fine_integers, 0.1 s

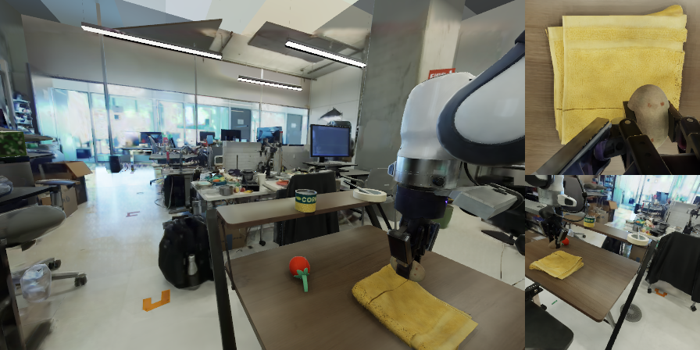R 562 71 100, -2 0 -100, -11 99 0, 31. Camera 361 478 340, 90 -39 -18, -40 -92 3
56217,7112,10019,1799,-31195,-3,3060

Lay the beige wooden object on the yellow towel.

53632,2999,8270,2110,-31309,-65,0
